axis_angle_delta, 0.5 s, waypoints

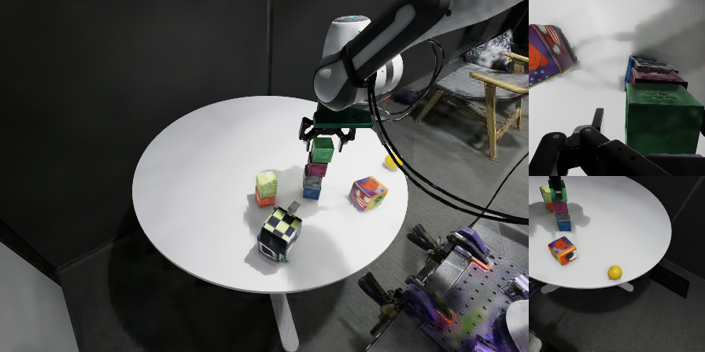R 589 -29 187, -1 -1 -100, 64 76 -1, 88. Camera 228 486 687, 55 -45 -71, -62 -78 1

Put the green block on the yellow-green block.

position: 0.3 0.2 0.0; rotation: 0.80 -0.28 -0.53 0.7; gripper: 4.5
